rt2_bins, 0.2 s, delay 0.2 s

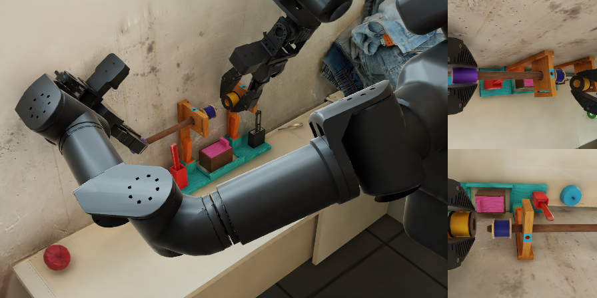R 500 52 200, 48 17 -86, 87 1 49, 36. L 518 297 190, 13 -61 -78, -99 -1 -16, 23. Camera -318 775 904, 60 -51 -61, -65 -76 0

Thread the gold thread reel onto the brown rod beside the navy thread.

0 131 128 126 127 128 128 217 128 128 128 128 128 128 250
